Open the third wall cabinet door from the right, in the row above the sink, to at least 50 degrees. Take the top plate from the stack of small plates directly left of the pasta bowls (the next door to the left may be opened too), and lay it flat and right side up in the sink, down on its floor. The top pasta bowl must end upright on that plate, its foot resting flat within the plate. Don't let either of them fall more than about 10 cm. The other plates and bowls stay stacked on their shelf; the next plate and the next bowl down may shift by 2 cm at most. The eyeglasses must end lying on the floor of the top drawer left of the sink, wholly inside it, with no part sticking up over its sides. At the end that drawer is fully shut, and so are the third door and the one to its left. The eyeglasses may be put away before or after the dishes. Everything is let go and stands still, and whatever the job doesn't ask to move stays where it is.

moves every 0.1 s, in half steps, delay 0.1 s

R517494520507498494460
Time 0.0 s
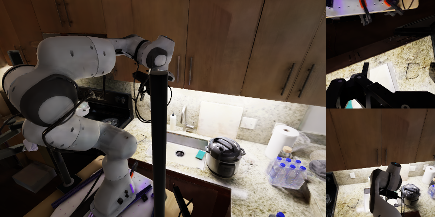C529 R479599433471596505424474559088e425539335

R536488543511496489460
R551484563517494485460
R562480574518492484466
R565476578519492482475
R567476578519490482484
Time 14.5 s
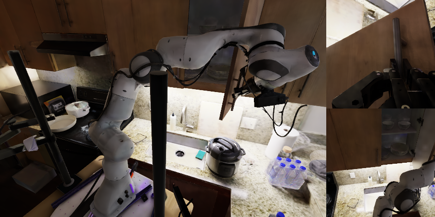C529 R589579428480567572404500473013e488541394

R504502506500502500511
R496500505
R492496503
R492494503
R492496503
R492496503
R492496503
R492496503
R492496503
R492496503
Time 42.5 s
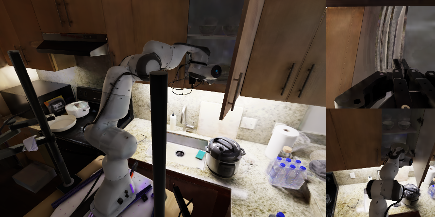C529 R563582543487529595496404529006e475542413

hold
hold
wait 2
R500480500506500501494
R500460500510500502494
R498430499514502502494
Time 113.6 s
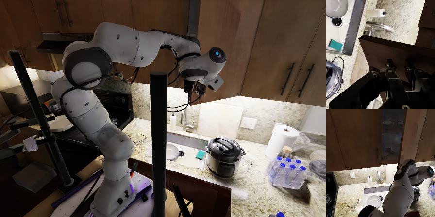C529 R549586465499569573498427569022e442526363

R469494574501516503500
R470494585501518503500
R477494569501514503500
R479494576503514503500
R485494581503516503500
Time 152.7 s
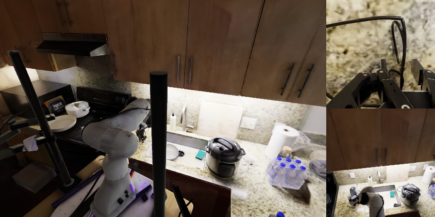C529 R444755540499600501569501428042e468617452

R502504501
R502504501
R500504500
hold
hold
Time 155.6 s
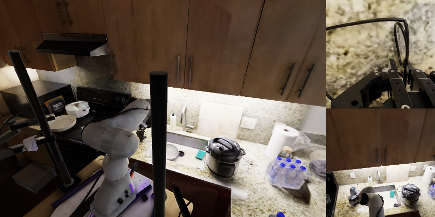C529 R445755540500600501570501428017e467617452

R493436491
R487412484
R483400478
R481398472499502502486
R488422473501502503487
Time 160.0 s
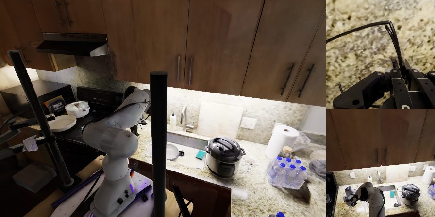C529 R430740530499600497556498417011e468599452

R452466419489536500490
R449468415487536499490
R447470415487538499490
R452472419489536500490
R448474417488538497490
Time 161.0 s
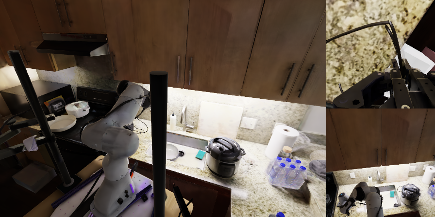C529 R405736507494599485515486402011e460589452

R457482423488536493490e455450494
R456482420488538493490e453452493
R461484427491536492490
R458484426489536491490
R459486424489538491490
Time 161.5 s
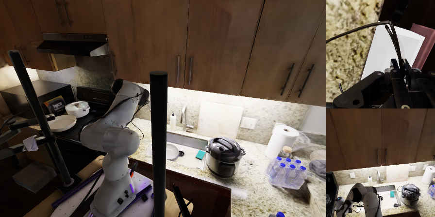C529 R393737495492597479493478403011e453587453

R462488430489536491490
R461490427489536489490
R460492426489538489490
R462492432489534489490
R461498427488536488490
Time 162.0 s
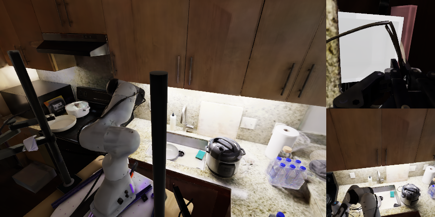C529 R380738483490596473469471409011e446586453

R459504424487536490490
R463506428487534490490
R477534442488528493490
R489560465490522493490
R500560480493516497490
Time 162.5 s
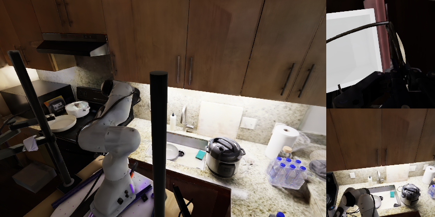C529 R371741472489594468453467418011e440589453

R505576498494512498490
R507586509496508500490
R505570513496506500490
R507570525
R512570533
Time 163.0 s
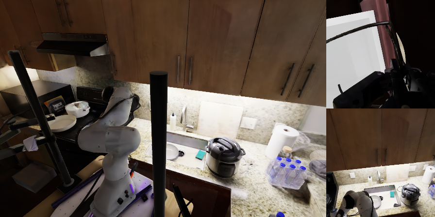C529 R372754472488593466449464422011e438600455

R518570545
R521570548499498497490
R520568545509498493490
R517568542520498489490
R515568537532498485490
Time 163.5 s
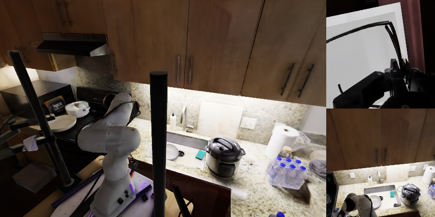C529 R375766481488595470448468421011e435610455

R513568536540498482490
R513564531540498482490
R513558531537498483490
R511538524525500487490
R514534523519500491490
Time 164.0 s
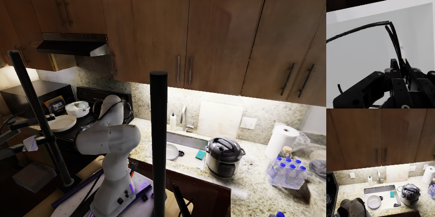C529 R376778485497600492447492415011e422615452

R517536522514502493490
R518532519510502496490
R519534512508502497490
R518536508
R519540506
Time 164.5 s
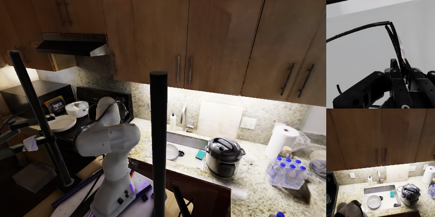C529 R376781488499600498447498415011e416618450

R519536502
R519536502e489532491
R519536502503502497490e488532488
R516536503
R511530505503500497493
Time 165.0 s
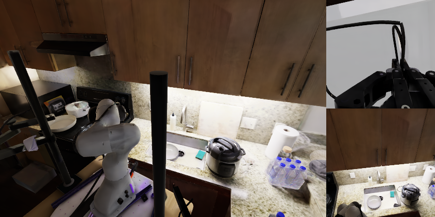C529 R377785488500600499447499415007e415622449

R510522507503502497493
R510514507503502499493
R512512503
R512510503
R513510501
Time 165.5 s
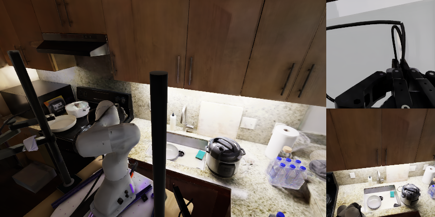C529 R377787489500600500448500415007e414624448

R513508501
R511508500
R508508497
R506506496
R504504495
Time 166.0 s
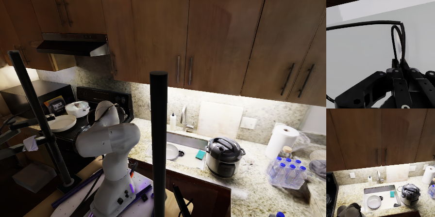C529 R378787489500600501447501416007e414625448

R504504495
R503502497
R503502497
R503502497498498499519
R503502497498498499519
R503502497498498499519
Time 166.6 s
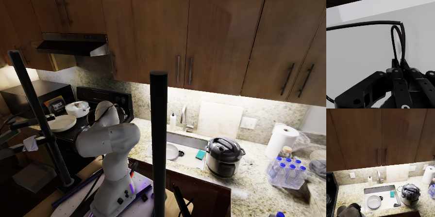C529 R378788489500600501447501415016e414625448

R500498500498500499510
R497492507
R497490507
R497490503
R498492499
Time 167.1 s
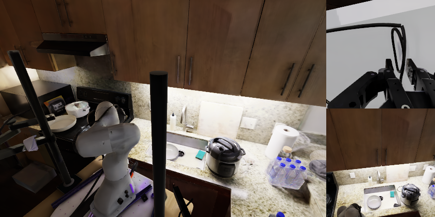C529 R378789489501600501447501415026e414626448

R500492496
R500492496
R499494497
R500494496
R502496496
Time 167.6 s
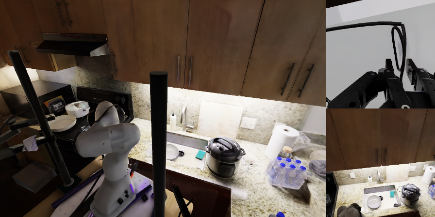C529 R378788489501600500447501415026e414626448

R502498496
R502498494
R502498494
R502474496
R501452498
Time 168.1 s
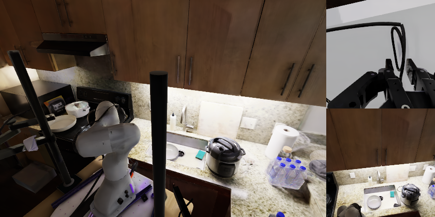C529 R378788489501600500446500416026e414624448

R498428499
R498412499
R498398490494498493500
R496388479488496486500
R495394472484494480500
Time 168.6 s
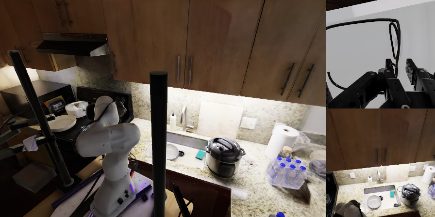C529 R377776489502600498447500415026e414613449

R493402471483494480500
R498434480488494486500
R503466488495498491500
R507490494
R507504499
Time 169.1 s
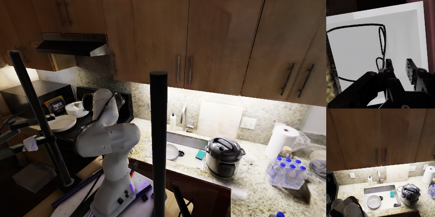C529 R376762485512599490450497413026e413600449

R504506502
R501504507
R501504509
R501504509
R501504509
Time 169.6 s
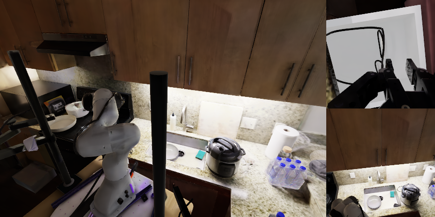C529 R377762484512599489450497414026e413599449

R497502507
R495502507
R493502506
R496502505
R497504503
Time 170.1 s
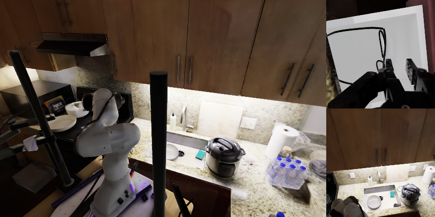C529 R377762485513599490450498413026e412599449

R497504501
R499504502
hold
hold
R500504500
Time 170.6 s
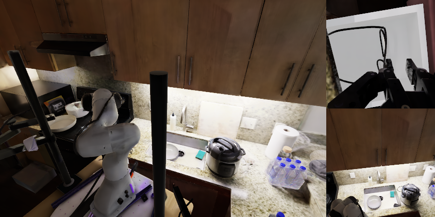C529 R377762486513599490450498414026e412599449

R498504499
hold
hold
hold
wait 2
R490496472497506497474
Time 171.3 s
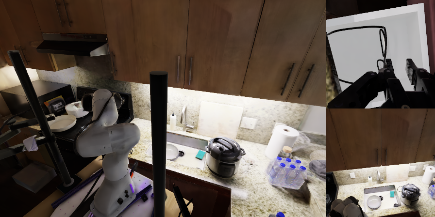C529 R376763486513599490450498414026e411600448

R479494443496512494474
R480494439496512494477
R476490423495514491486
R478486413496518490495
R480480404495520487500
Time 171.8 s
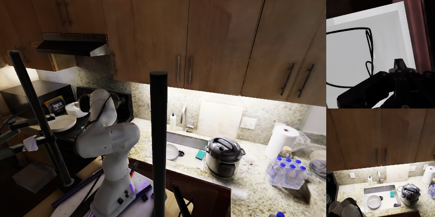C529 R371764477514598488443498418000e407600446

R488476421497516488500
R491470420497516488500
R491468418497518486500
R491466409495520485500
R496466422497516486500
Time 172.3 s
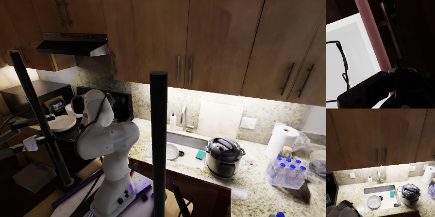C529 R365764462517597485433500426000e399599442

R498484423497524481500
R498500423498534480500
R505500443499528482500
R509528463502532481500
R515554480504538480500
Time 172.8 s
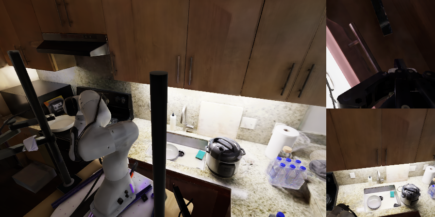C529 R362765450522596481421506439000e393600437

R516574494506540481500
R512586498506538481500
R507582499504524486500
R503574499500514489500
R503558508499506493500
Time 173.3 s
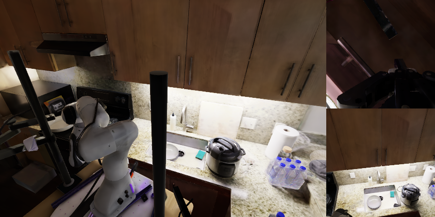C529 R364777450525595480411514456000e390609435

R505546515501502494500
R511528526
R513514531502500494500
R517504537502502494500
R520500541505502493500
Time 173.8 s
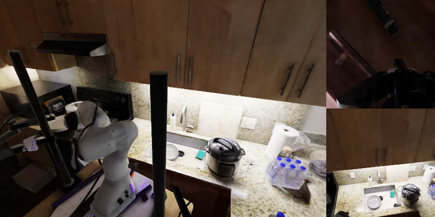C529 R364785454526595482411516458000e390618434

R526500552509514493500
R533500571517526492500
R540502589524534490500
R546504602530538491500
R548504607533540490500
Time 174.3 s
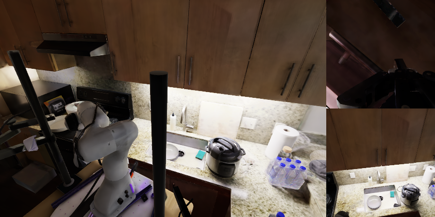C529 R368785465526596488406522475000e390619434

R548504607534542491500
R546504602537540490500
R545504599541538491500
R543504594543536492500
R540504591544534493500
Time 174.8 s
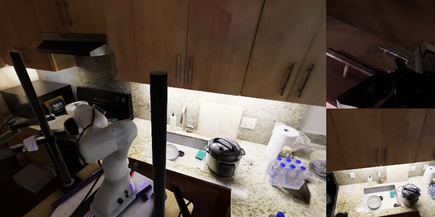C529 R375785484529596503404528507000e388623431

R540504589543532492500
R540504589542530494500
R534504569530520495500
R533502566526516496500
R531500561522514499500
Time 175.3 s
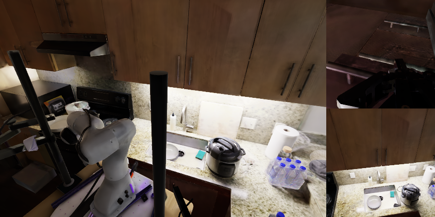C529 R379784496533592520408526529000e384629425

R529500554519512497500
R528498551516508498500
R528498547514506497500
R525498543512504497500
R525498539510502498500e514512513
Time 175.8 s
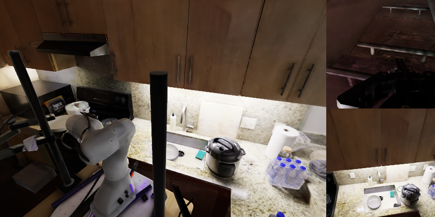C529 R381784503534590527410523536000e384632423

R525498534508502497500e515508515
R523496534506500496500
R524496536
R525496539505500498500
R523496534
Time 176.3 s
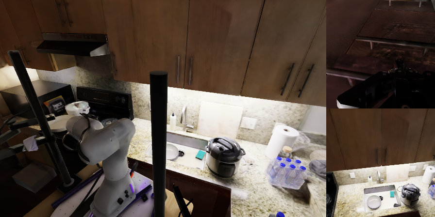C529 R383784506535589530410522538000e385634423

R522496529
R520498524
R519498521
R518498519
R519498517
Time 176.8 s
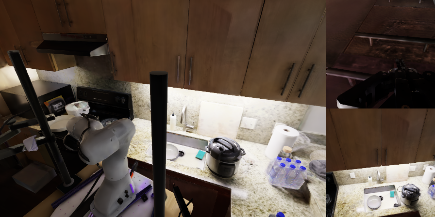C529 R383784508535588532410522538000e386635423

R516498513
R512498507
R511498505
R511498505
R501492487499500497540
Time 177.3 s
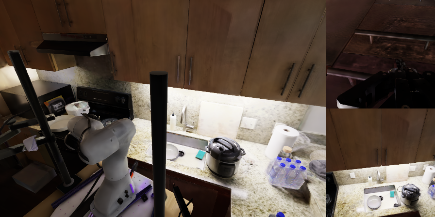C529 R384784509535588532410522538000e387635424

R493486471498500499540
R486474455494498499540
R481464438487496501540
R483454428473490502540
R483446421460486503540
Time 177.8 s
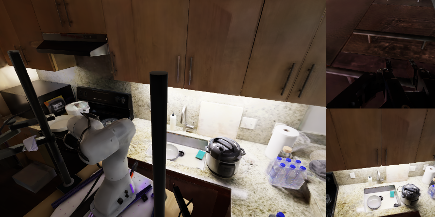C529 R382782508533589532409522535038e387631426

R484442419450482505532
R488440421443482506523
R488444425447482506514
R486450427452484506505
R485464428464488502500
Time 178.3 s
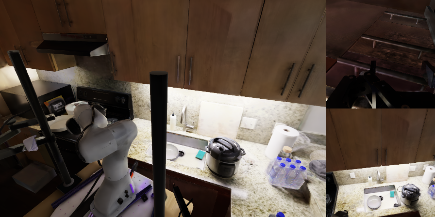C529 R382775504529595515406525522070e391620434

R482478429476492501500
R481488431483494499500
R483494432485494500500e496472500
R485494437486496498500e496474498
R485492444487496499500
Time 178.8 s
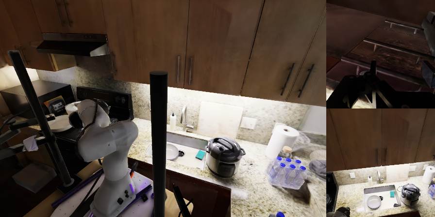C529 R381773501527596508405526516069e394614438

R489490454489498500500
R496490468492498499500
R505494483
R507498494
R504502500
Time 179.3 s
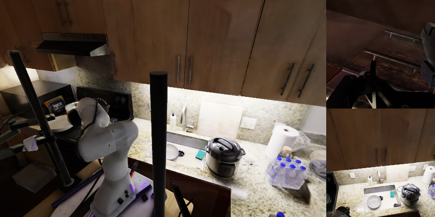C529 R379771495528596503405527514069e394611438

R501504503
R500504504
R498504504
R498504504
R498504504
R498504504
R498504504
R497504503
R497504503
R497504503
R497504503
R497504503
R498504504
R498504504
R499504502
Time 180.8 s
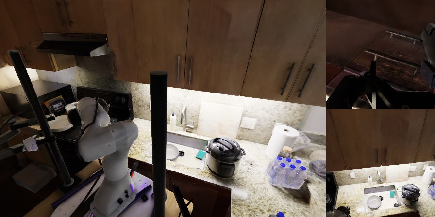C529 R380771495528596503405527514069e394611438

R499504502
hold
hold
hold
hold
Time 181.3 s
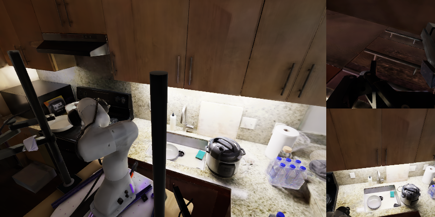C529 R379772496528596503405527514069e394612438

hold
hold
hold
hold
hold
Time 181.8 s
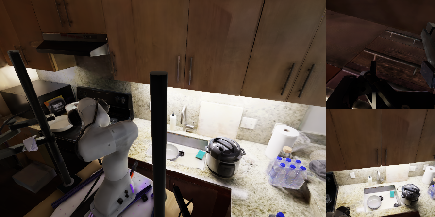C529 R379772496528596503405527514069e394612438

hold
hold
hold
hold
hold
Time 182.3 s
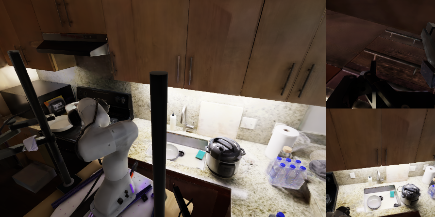C529 R379772496528596503405527514069e394612438

done
